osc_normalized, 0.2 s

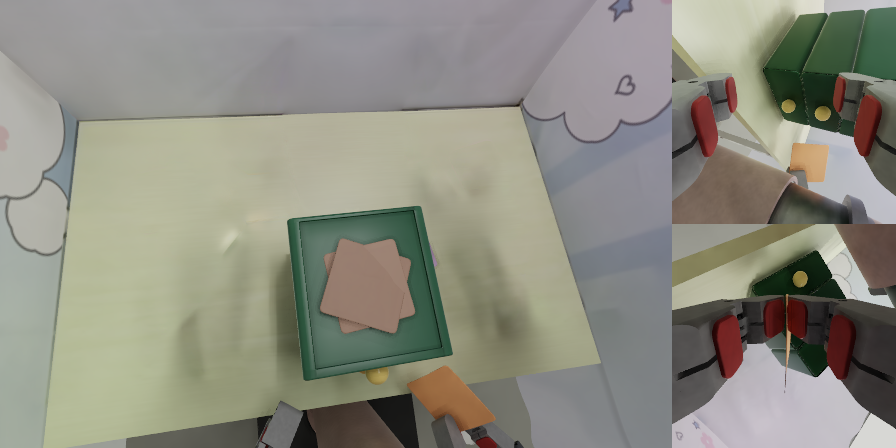R 109 -113 77, 80 58 -16, -40 70 59, 9. L 139 136 91, 75 -50 -44, 36 -24 90, 106. Camera 285 102 629, 26 -14 -95, -11 -99 12

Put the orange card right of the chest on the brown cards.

[0.016, 0.056, 0.027, -0.300, -0.245, 0.161, 0.84, 0.000, 0.000, 0.000, 0.000, 0.000, 0.000, -1.00]
